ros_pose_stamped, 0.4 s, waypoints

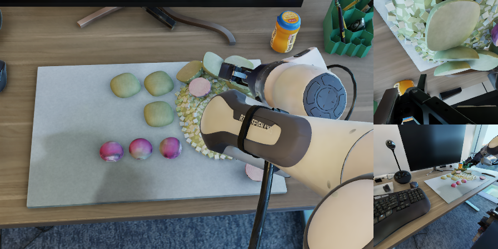R 753 -193 102, 68 14 -72, 11 95 28, 89. Camera 152 -2 861, 54 -7 -84, -3 -100 6
pose: {position: {x: 0.7526, y: -0.1929, z: 0.1020}, orientation: {x: 0.100, y: 0.923, z: 0.112, w: 0.355}}
gripper: {position: 0.0886}

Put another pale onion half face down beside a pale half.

pose: {position: {x: 0.7749, y: -0.1852, z: 0.0593}, orientation: {x: 0.101, y: 0.924, z: 0.114, w: 0.350}}
